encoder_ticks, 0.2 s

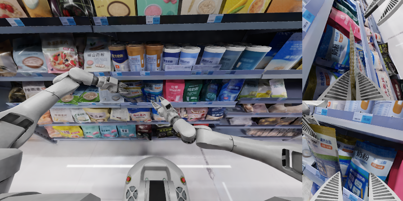R joints -29 -59 -68 -132 34 -8 -43, 553 0 185, 89 42 -14, 45 -86 26, 60. L joints 16 63 28 -84 -13 -16 -62, 629 209 218, 42 -69 -59, -80 4 -60, 6. Base. Camera 56 23 618, 75 2 -66, 1 -100 -2
1724,1377,1273,548,2440,1951,1559,60,2232,2760,2372,1088,1903,1861,1338,6,0,0,2048

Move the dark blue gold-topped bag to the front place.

1724,1377,1273,548,2440,1951,1559,61,2225,2764,2398,1093,1901,1853,1353,0,0,0,2048
